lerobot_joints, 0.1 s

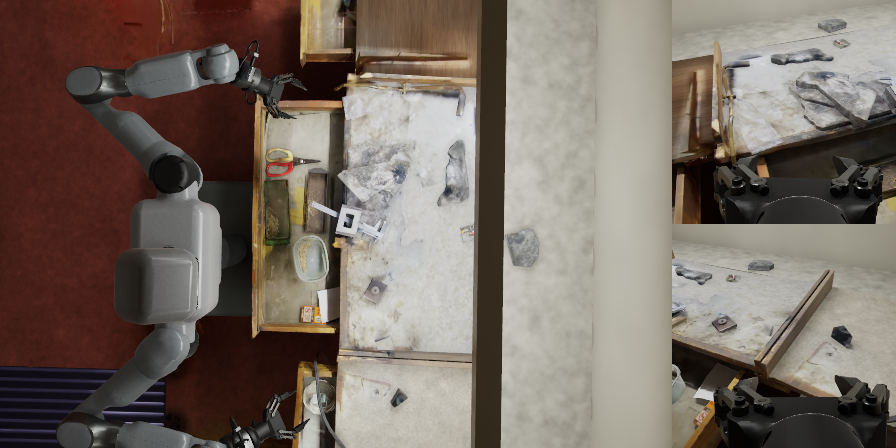R joints 41 -50 -67 125 58 -31 -46, 326 -422 164, 75 35 -57, 44 -90 2, 89. L joints 136 -48 -111 -127 -54 38 39, 302 451 148, 75 -22 -62, -30 -96 -2, 89. Camera 373 82 2004, 2 1 -100, 100 2 2
{"right_j1.pos": 41.1, "right_j2.pos": -49.6, "right_j3.pos": -67.2, "right_j4.pos": 125.3, "right_j5.pos": 57.6, "right_j6.pos": -31.3, "right_j7.pos": -46.1, "right_grip.pos": 100, "left_j1.pos": 136.4, "left_j2.pos": -48.1, "left_j3.pos": -111.5, "left_j4.pos": -126.7, "left_j5.pos": -54.4, "left_j6.pos": 38.4, "left_j7.pos": 38.6, "left_grip.pos": 100}

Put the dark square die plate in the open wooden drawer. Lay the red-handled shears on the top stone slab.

{"right_j1.pos": 38.2, "right_j2.pos": -35.5, "right_j3.pos": -70.9, "right_j4.pos": 124.5, "right_j5.pos": 59.4, "right_j6.pos": -30.9, "right_j7.pos": -40.0, "right_grip.pos": 100, "left_j1.pos": 144.3, "left_j2.pos": -45.9, "left_j3.pos": -110.4, "left_j4.pos": -132.6, "left_j5.pos": -62.9, "left_j6.pos": 41.8, "left_j7.pos": 23.9, "left_grip.pos": 100}
